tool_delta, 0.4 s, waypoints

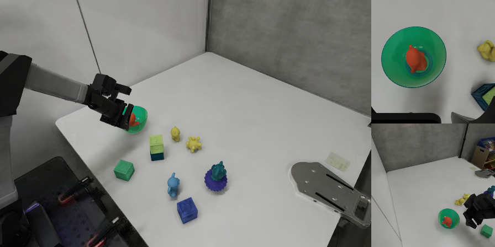R -265 587 600, 23 82 52, 91 1 -41, 60. Camera 721, 0 69 73, 100 0 0

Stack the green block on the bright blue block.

R392579450504498489501
